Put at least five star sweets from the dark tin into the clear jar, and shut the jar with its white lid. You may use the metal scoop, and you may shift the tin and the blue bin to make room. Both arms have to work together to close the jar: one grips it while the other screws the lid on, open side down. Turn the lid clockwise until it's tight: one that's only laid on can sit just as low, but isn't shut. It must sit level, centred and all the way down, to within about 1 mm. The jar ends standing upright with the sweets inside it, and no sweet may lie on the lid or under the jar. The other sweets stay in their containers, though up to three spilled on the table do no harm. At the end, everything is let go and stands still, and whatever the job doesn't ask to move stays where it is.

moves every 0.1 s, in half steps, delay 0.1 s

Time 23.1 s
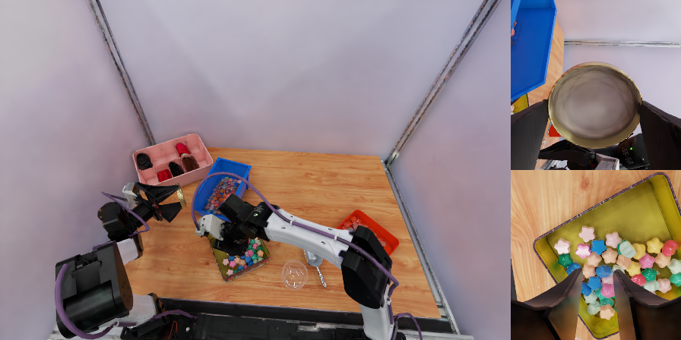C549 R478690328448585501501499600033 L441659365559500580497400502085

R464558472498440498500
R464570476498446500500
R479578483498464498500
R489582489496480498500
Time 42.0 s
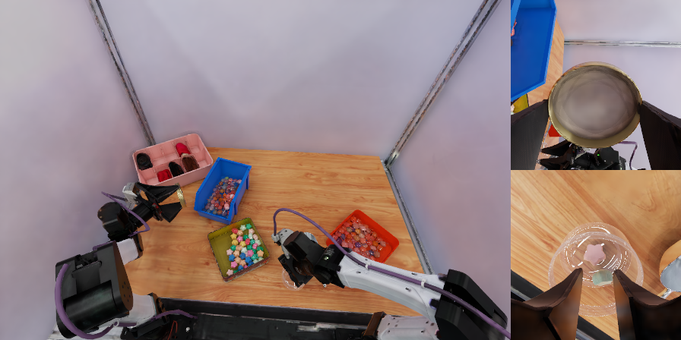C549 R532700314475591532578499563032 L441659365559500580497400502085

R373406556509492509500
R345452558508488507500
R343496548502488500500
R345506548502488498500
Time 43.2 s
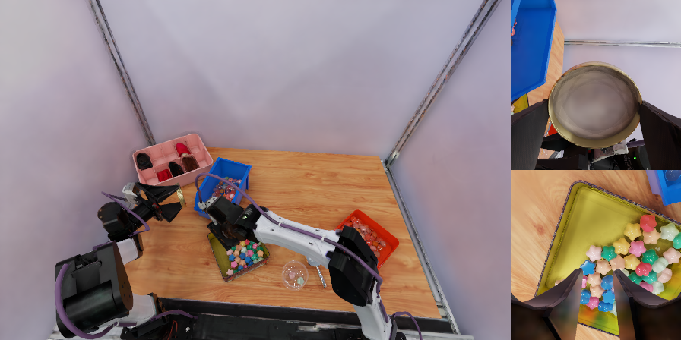C549 R477691337462587533567501574032 L441659365559500580497400502085

R490484493
R490484493
R490484495
R492490497
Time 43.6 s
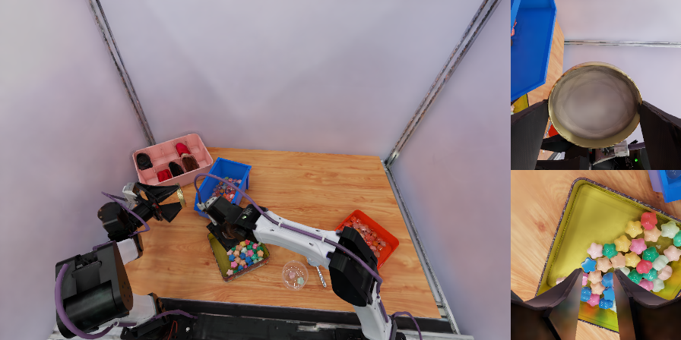C549 R476690336462586533567500574032 L441659365559500580497400502085

R498494500
hold
hold
hold
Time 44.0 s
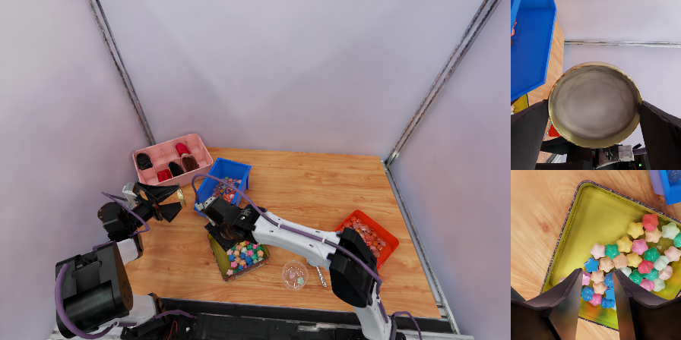C549 R475689336463586534567500574032 L441659365559500580497400502085

hold
hold
R494504498502482500500
R490508497502466502500
R488514495502448502500
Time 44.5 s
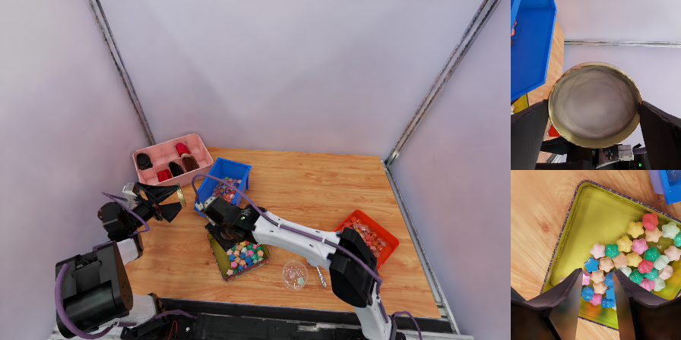C549 R475689336462586534566500575032 L441659365559500580497400502085

R488520493500436502500
R491530491500430502500
R500538494500430500500
R500544498500432500500
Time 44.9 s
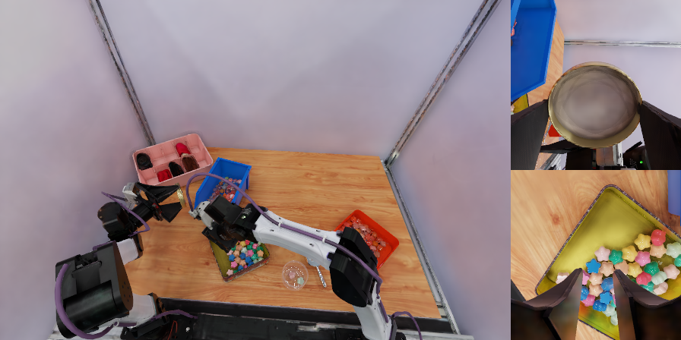C549 R473689335453586523542499591032 L441659365559500580497400502085

R498548498500432500500
R496562498500442502500
R492570502500450504500
R494572504500468504500
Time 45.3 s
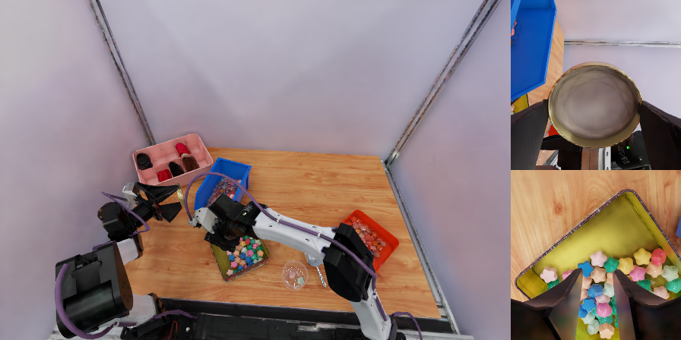C549 R473695335450586511518498598032 L441659365559500580497400502085

R498578502498482504500
R504576498496490502500
R504568498496492502500
R504556498496494502500
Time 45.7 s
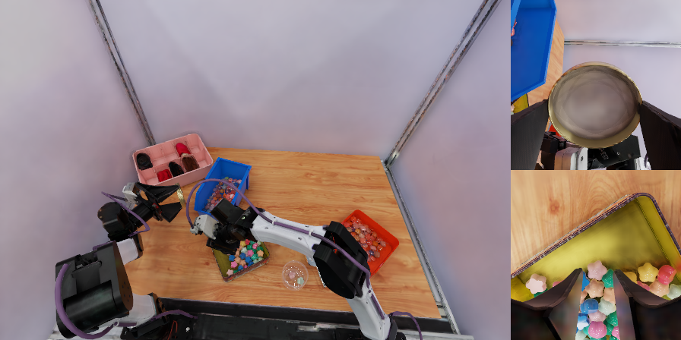C549 R473704335450586508513498599032 L441659365559500580497400502085

R506550496494494500500
R508540496494494500500
R508532496494494500500
R508526496494494502500
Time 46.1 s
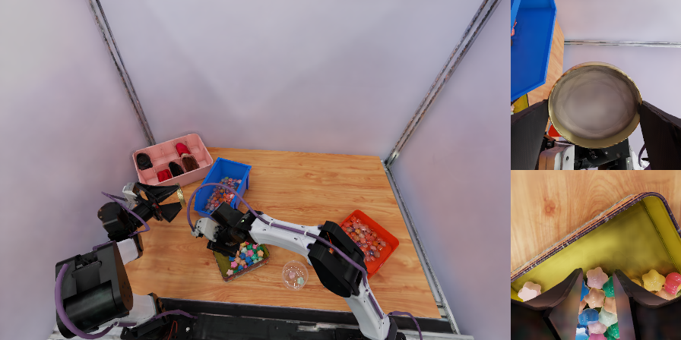C549 R473707335451587508513498599032 L441659365559500580497400502085

R508524496494494502500
R510524495494494502500
R510524495496494500500
R510522495496494500500
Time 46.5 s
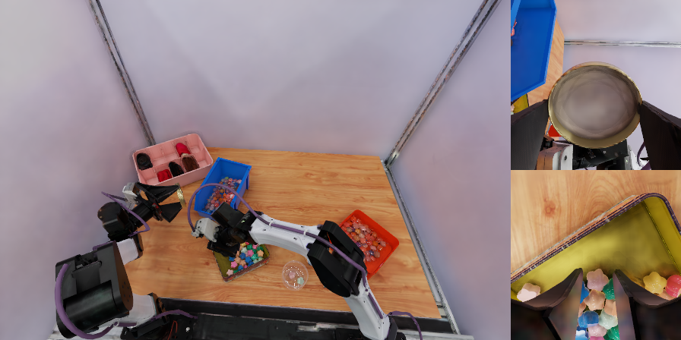C549 R473709335450586507512499599032 L441659365559500580497400502085

R504512496
R500506496
hold
hold
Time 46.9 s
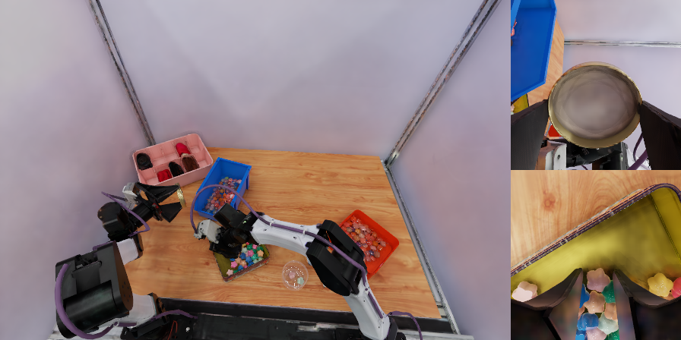C549 R474710334449586505510500599032 L441659365559500580497400502085

hold
hold
R500500500500502498468
R500500500500502498468
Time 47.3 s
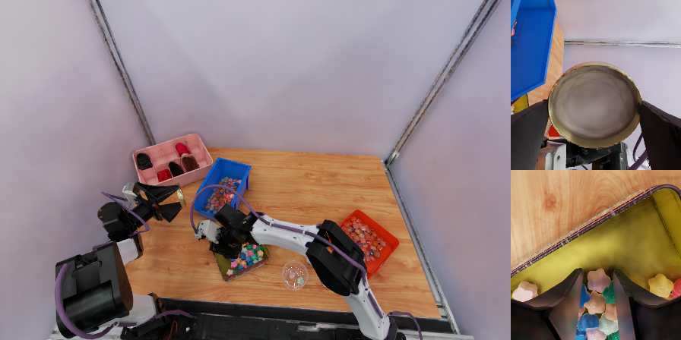C549 R474710334449586505510500600021 L441659365559500580497400502085

R500500500500502498480
R500500500500502498481
R500500500500502498481
R500500500500500498481
R512486493496500494490
R521470487493502488490
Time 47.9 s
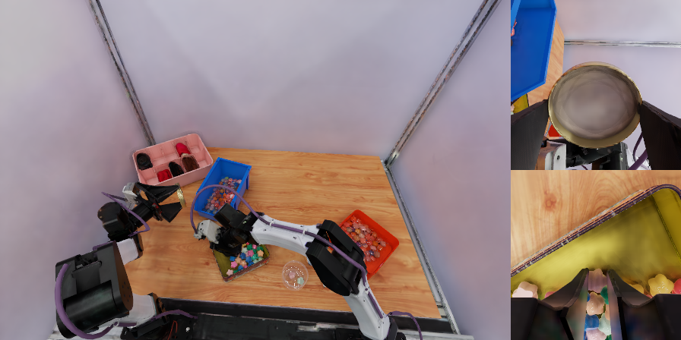C549 R474710334449586505510501600020 L441659365559500580497400502085

R519420489493504490490
R512370497498506496490
R538356494504520504490
R569358488509532509490
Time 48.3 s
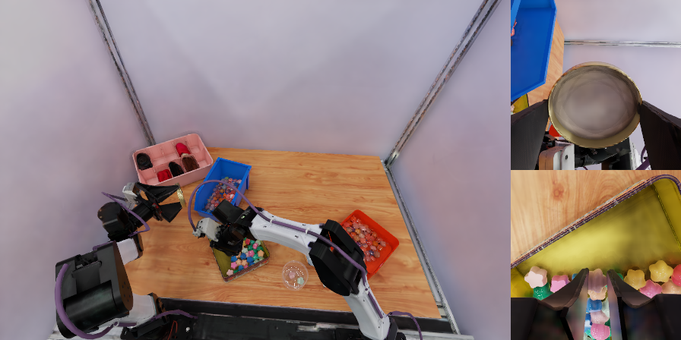C549 R475702334454589503511503599020 L441659365559500580497400502085

R620392464508542505490
R646426459506548504490
R657460454504550500490
R657480454502552498490
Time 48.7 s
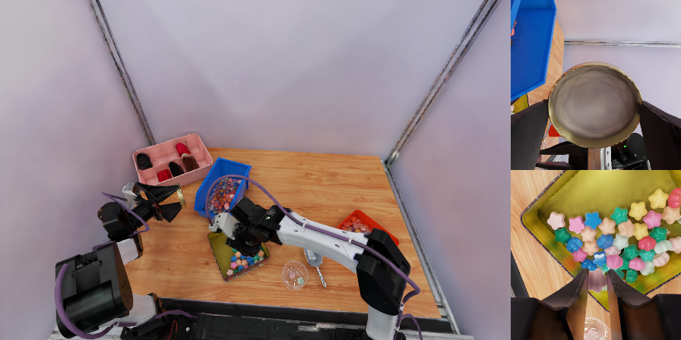C549 R493691326455589511527502596020 L441659365559500580497400502085

R650480459504550502490
R642476463506550506490
R621496474511544509490
R599522484513538511490
